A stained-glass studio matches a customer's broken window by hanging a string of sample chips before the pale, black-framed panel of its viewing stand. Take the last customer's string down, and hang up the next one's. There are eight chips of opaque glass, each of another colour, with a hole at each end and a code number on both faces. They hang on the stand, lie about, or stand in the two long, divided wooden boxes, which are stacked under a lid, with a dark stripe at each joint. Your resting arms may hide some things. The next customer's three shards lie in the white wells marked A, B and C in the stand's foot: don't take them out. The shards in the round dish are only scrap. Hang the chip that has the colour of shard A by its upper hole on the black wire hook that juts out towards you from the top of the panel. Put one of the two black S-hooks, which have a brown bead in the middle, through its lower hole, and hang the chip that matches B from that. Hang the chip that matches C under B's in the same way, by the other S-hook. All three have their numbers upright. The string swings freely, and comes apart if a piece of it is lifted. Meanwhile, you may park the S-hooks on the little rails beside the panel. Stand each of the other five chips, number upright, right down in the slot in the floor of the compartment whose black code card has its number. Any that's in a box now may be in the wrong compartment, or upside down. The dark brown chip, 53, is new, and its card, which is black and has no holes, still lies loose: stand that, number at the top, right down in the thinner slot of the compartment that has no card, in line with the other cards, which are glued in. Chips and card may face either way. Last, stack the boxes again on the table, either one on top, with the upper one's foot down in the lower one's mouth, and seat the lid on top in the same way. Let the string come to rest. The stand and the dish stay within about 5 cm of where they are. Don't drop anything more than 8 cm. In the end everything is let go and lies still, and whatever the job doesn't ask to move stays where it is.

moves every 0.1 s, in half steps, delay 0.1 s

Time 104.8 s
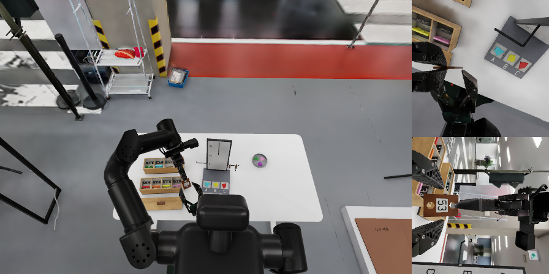C556 R475793374455492589589497545060e579774280 L474787376521590463540457419005e427681347

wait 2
R508502488
R514502475
R517504465 L486502522503502500496
R517504462 L472500542507506501496
R510500485493500499500e524496497 L458504554514512502496
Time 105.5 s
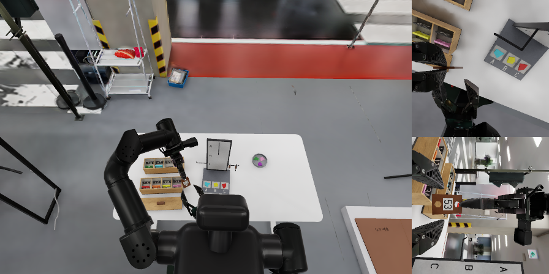C556 R479794369455493589589498545060e581773278 L470788382520592466537461416005e426681347

R505496510486504495500e519496506 L454504556520518501496
R500484518490504496500 L463502539516512500496
R502480523487504497500 L464502535514512502496
R506486532480506493500 L458504545519516503496
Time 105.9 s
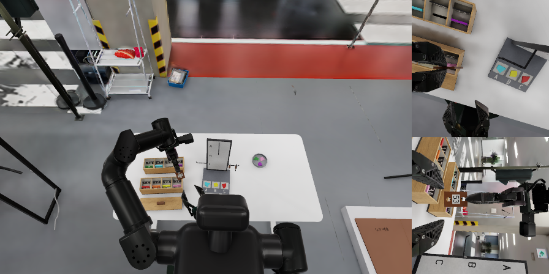C556 R479794371458503591591498542060e583773278 L463788390516596475529471409005e424680345

R505480528484506497500 L464504538516514500496
R502478525489506498500 L464504538516514500496
R503488524486506495500 L456504547519516503496
R503482521490504496500 L463504539514512502496
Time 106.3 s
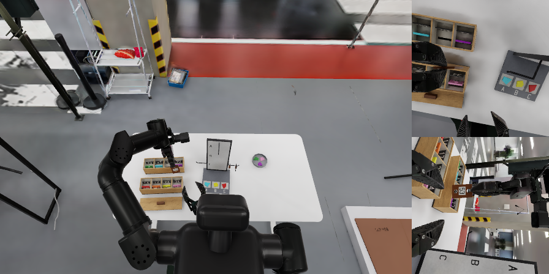C556 R480792377462517591592500538060e583773280 L454789401512598488517486403005e420680343

R499486513e504498522 L468504533513510501496
R499494504e507498522 L470504532513512501496
R497496500 L469504529511510502496
L476502524510508501496
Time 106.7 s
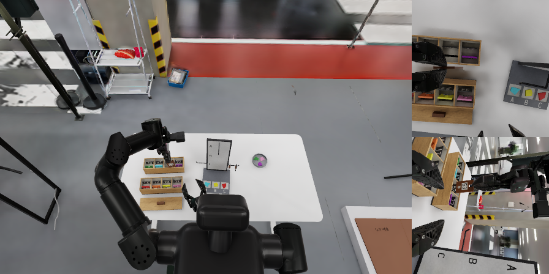C556 R481791378463517591593500538060e583773282 L449790407511599495511493401005e418681342

L484500515506506500496
L488506511504504501496
L491510511
Re505498515 L492514506503502500496
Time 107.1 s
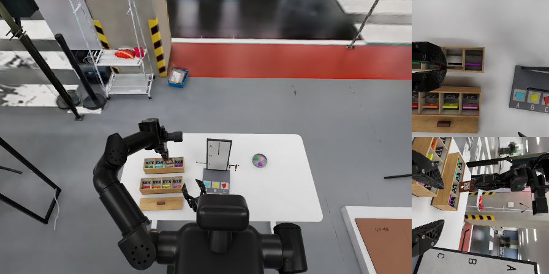C556 R480791378463517591593500538060e583773283 L447790410510599498507497400005e416682342

Re507498517 L492514506
L492514503503504500496
L490514505
L493510502
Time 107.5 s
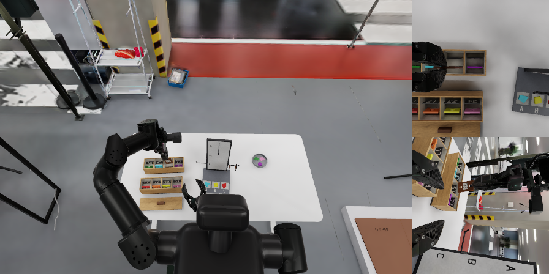C556 R480790378463517591593500538060e584773284 L445793412511599500505500400005e416683342

L497506500
hold
hold
hold
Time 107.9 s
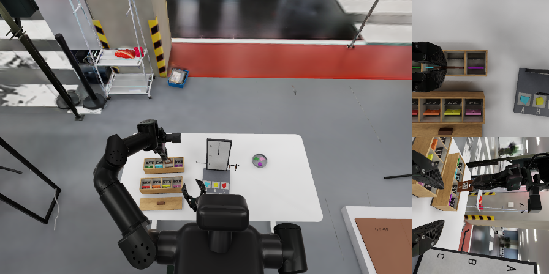C556 R480791378463517591593500538060e584773284 L445793412511599500505500400005e416683342

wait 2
L496502499502500501496
L493502499
L494504498
L497508500
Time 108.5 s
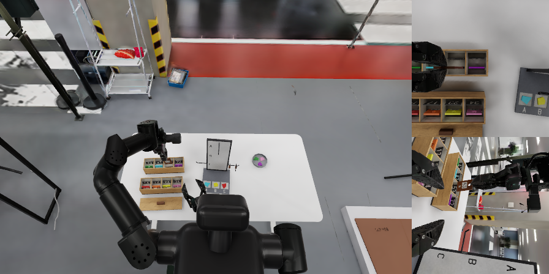C556 R480791378463517591593500538060e584773284 L444794412510600501505500400005e416684342

L497514497
L495518496
L495526496
L495532496
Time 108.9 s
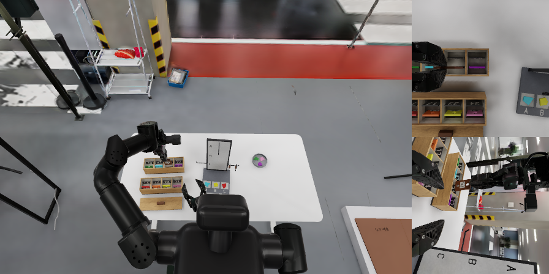C556 R480791378463517591593500538060e584773284 L444797411510599501505501400005e416685342

L498524496
L501518498
L505518504
L503514503
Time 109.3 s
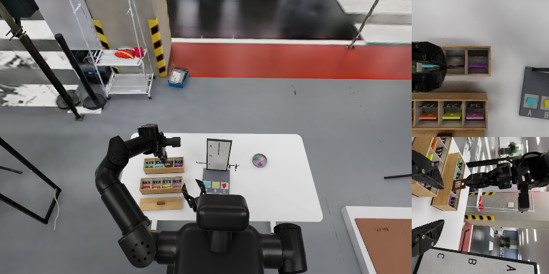C556 R480791378463517591593500538060e584773284 L443801411510600501505500400005e416687343

L503510503
L503508503
L503508503
L500506503
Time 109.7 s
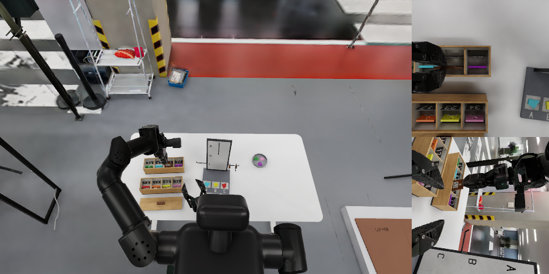C556 R480791378463517591593500538060e584773284 L444803411510600501505500400005e417689344

L497504503
L496506502
L494506500
L494506500
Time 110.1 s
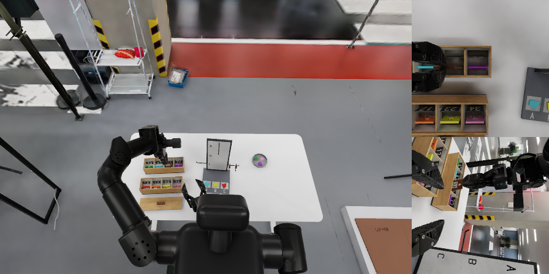C556 R480791378463517591593500538060e584773284 L443804411510600501505500400005e417690344

L496506499
L496508499
L496506499
L496502499
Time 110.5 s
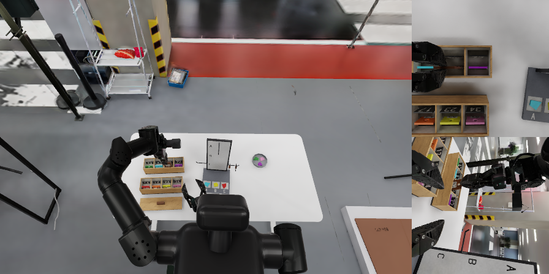C556 R480791378463517591593500538060e584773284 L443805411510599501505500400005e417690344

L496502499
L496502499
L496502499
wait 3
L503508500500500503496
L508514499500500506496
L514520499501502508496
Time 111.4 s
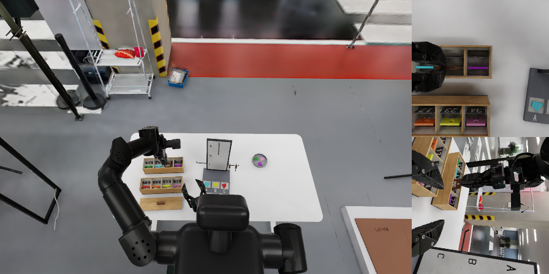C556 R480791378463517591593500538060e584773284 L443807411507600501506501400005e419691345

L515522498499502510496
L515524498499502510496
L514524499498500509496
L510518501
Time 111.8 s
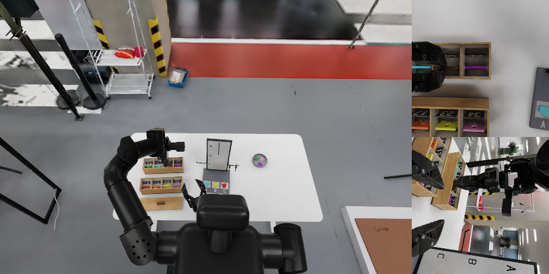C556 R480791378463517591593500538060e584773284 L444811411500600501505501400005e422692347

L509510502
L509502502500502500514
L509500502501502498506
L509496502
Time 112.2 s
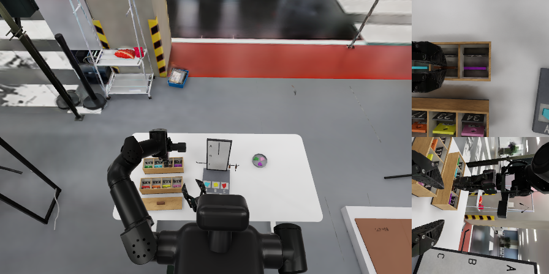C556 R480791378463517591593500538060e584773284 L444813412499600501505501400010e424693348

L508494499
L507472498
L507450498
L483458501494500498500
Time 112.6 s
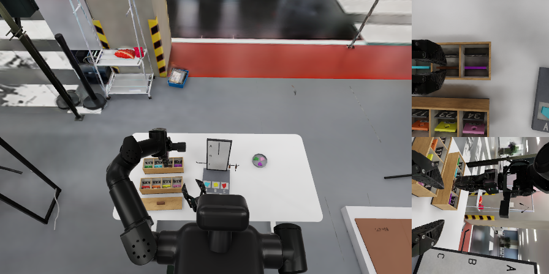C556 R480791378463517591593500538060e584773284 L444808411499600501505501400010e423692348

L466478502489500498500
L456492504490498499500
L469494502493500499500
L477496502496500499500
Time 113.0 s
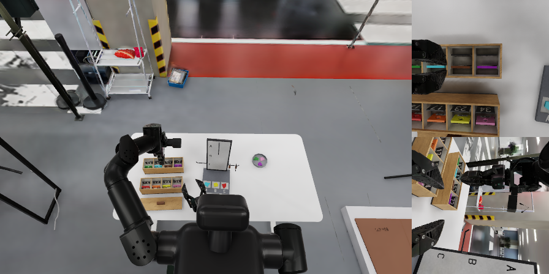C556 R480791378463517591593500538060e584773284 L436805411500600493505493400010e422691347

L483498501496500499500
L486500501
L489500501496500499500
L492500501
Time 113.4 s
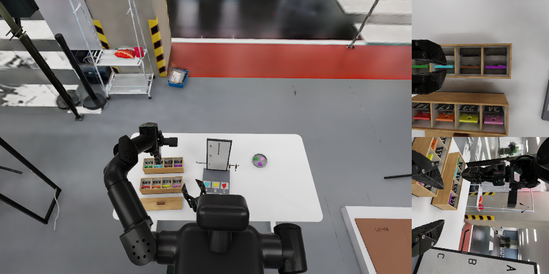C556 R480791378463517591593500538060e584773284 L432806411500600490506490401010e422692347

L492500503497500497500
L493500502496500499500
L495498503
L503498503
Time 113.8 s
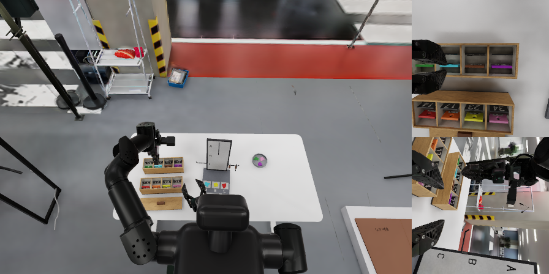C556 R480791378463517591593500538060e584773284 L429806411500599488506488401010e422694347

L509498502
L509498502
L509498502
L509498502
L506498502
L504498501
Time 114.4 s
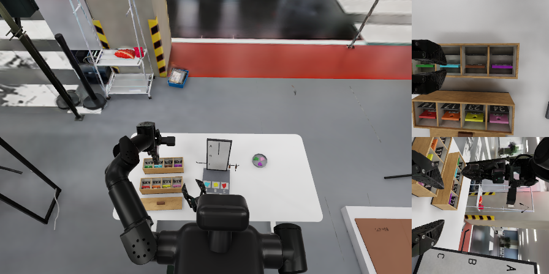C556 R480791378463517591593500538060e584773284 L430806411500599488506488401010e422694347

hold
hold
L498504499501502498500
L496510499
L493520496
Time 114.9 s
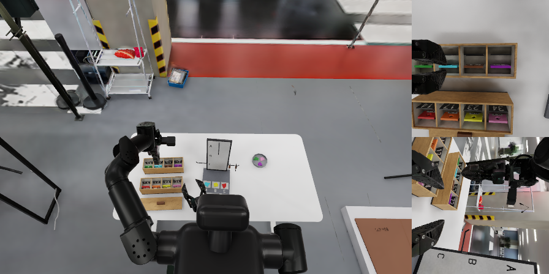C556 R480791378463517591593500538060e584773284 L430806411501599488505488401010e422695347

L494528492
L495530493
L497528497
L497522503
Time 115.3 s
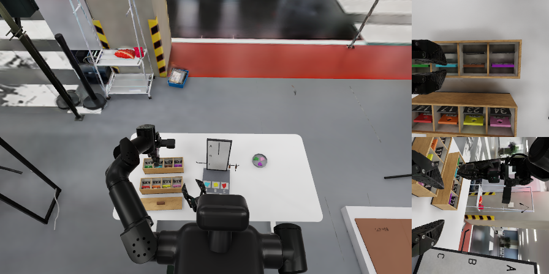C556 R480791378463517591593500538060e584773284 L429811410501599488505488401010e422697348

L499518504
L499512502499500502490
L500508500497500500490
L500504500500500500495
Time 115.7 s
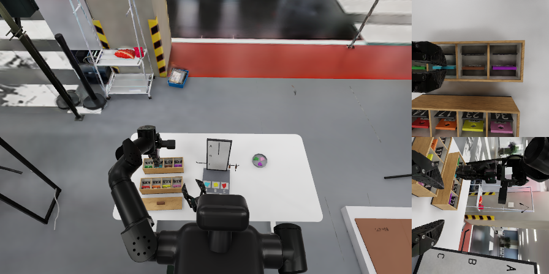C556 R480791378463517591593500538060e584773284 L429814411500599488505488401005e423699348

hold
L502488504
L501472508
L499460507
